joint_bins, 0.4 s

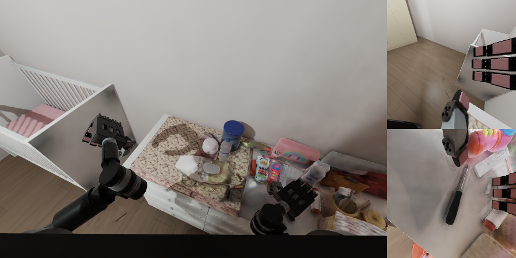R joints 102 -87 -122 -79 -75 90 93, 428 -470 27, 91 -6 -41, -24 -89 -40, 102, tips -32 88 164, 30 195 215, 29 220 189, 25 241 160. L joints 60 97 -34 -92 56 95 -20, 525 384 278, 40 -9 -91, -39 -92 -8, 61, tips -25 -98 158, -22 -160 172, -29 -182 148, -27 -201 120. Torso joints 26. Base. Camera 111 -2 862, 68 -1 -73, 0 -100 1

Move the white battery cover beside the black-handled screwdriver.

128 121 129 132 124 137 130 222 128 128 128 129 128 128 129 128 128 128 128 128 128 128 128 128 128 128 128 127 128 128 128 128 128 128 128 128 128 128 128 128 128 128 128 128
